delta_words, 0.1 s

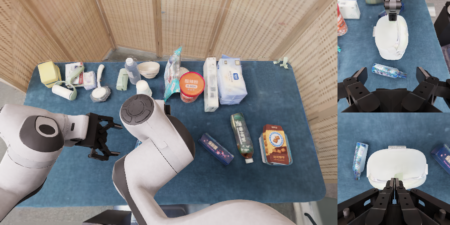R -20 651 126, 12 99 0, 99 -12 -1, 1. L -174 647 130, 65 76 0, -1 0 -100, 85. Camera 839, 1 94 34, 100 -1 0

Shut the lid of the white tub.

R right 1 down 6 near 1 tipaway 0 close 1 L left 1 down 1 tipaway 0 open 1
